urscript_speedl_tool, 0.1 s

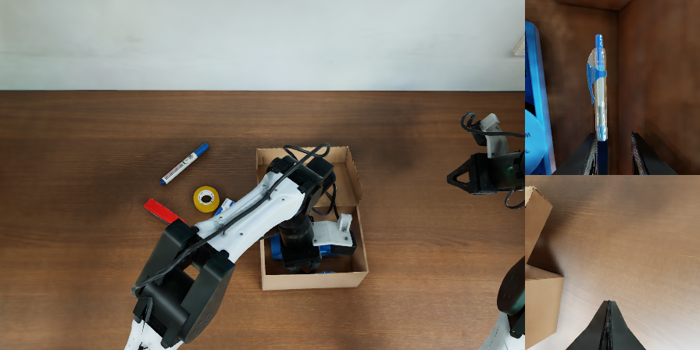R 376 724 398, -48 82 32, 88 43 21, 1. L 98 818 251, 25 90 -36, 4 -38 -92, 24. Camera 868, 1 87 49, 100 -2 0

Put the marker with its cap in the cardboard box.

speedl(in_tool([0.000, 0.000, 0.000, 0.00, 0.00, 0.00]), a=5) # right
rq_move(251) # right
speedl(in_tool([0.057, 0.087, -0.241, 0.07, 0.11, 0.04]), a=5) # left
rq_move(193) # left
